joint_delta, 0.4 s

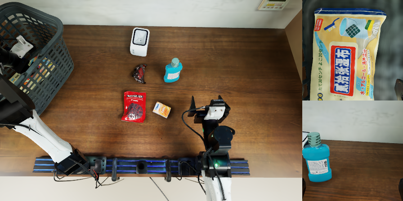R joints 1 0 2 -7 0 0, 243 -243 182, 100 1 -9, 2 -100 4, 96. L joints 36 123 111 -61 11 65, 407 513 132, 34 1 -94, -46 -87 -18, 95. Camera -29 -26 843, 37 -1 -93, 1 -100 1

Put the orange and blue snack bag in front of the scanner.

L507513471522496546501
